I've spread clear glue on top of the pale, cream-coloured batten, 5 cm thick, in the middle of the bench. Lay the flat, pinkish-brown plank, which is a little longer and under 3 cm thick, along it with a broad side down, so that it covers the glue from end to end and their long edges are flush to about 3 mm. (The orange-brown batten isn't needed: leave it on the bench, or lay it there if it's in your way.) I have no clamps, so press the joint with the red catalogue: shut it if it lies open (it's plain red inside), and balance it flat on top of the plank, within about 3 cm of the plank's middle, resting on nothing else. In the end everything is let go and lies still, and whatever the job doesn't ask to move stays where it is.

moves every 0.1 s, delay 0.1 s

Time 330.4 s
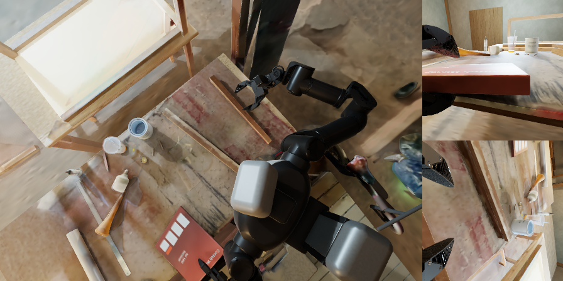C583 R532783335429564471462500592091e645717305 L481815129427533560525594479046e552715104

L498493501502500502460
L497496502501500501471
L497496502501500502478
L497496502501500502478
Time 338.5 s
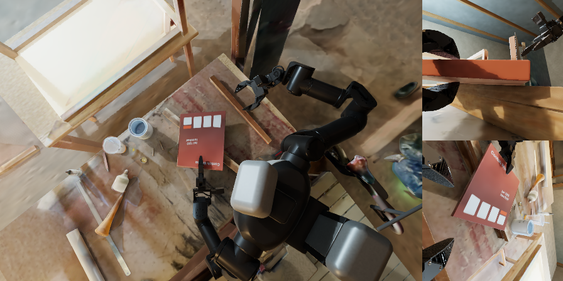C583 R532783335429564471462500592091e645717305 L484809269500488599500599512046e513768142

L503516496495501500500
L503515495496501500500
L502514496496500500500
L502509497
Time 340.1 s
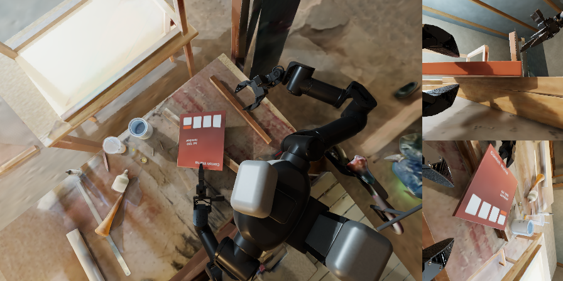C583 R532783335429564471462500592091e645717305 L484813256500494600500600506052e514763133

L500490458491501500513
L497481461490500500513
L495469467491500500531
L494464471491501500525
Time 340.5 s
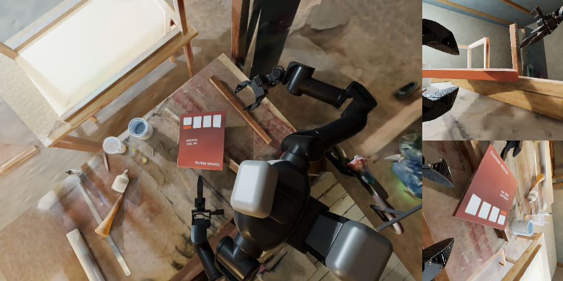C583 R532783335429564471462500592091e645717305 L482808240500508600500600492065e513752118

L495470480493501501524
L497480487496501501513
L500491494498500500506
L500497498
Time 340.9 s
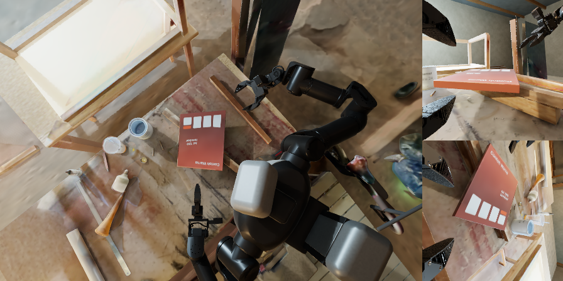C583 R532783335429564471462500592091e645717305 L480799233501516599499599484092e511740108

hold
hold
hold
hold
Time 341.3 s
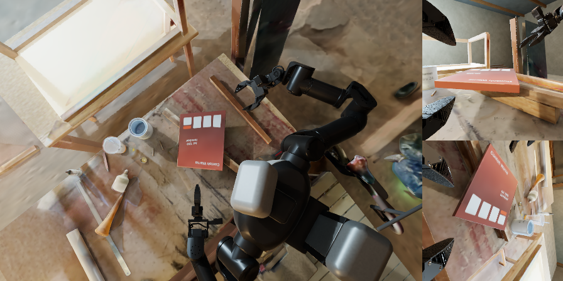C583 R532783335429564471462500592091e645717305 L480798233501517599499599483092e511739108

hold
hold
hold
hold
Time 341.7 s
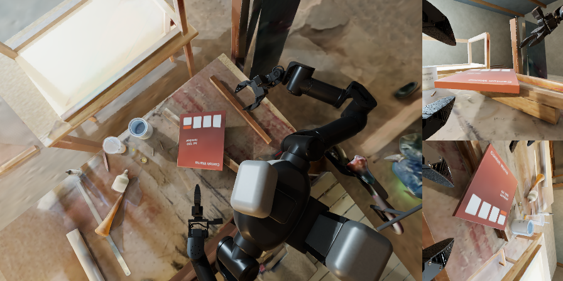C583 R532783335429564471462500592091e645717305 L480798233501517599499599483092e511739108

hold
hold
hold
hold
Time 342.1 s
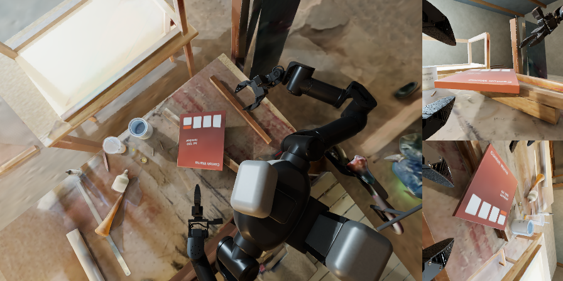C583 R532783335429564471462500592091e645717305 L480798233501517599499599483092e511739108

hold
hold
hold
hold
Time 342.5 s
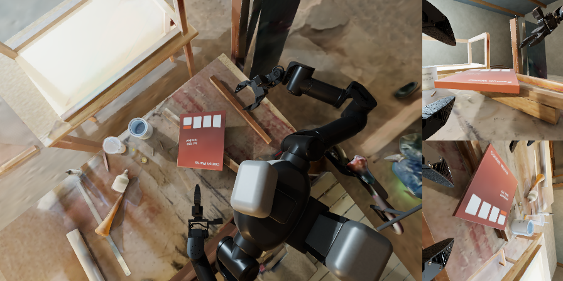C583 R532783335429564471462500592091e645717305 L480798233501517599499599483092e511739108

done
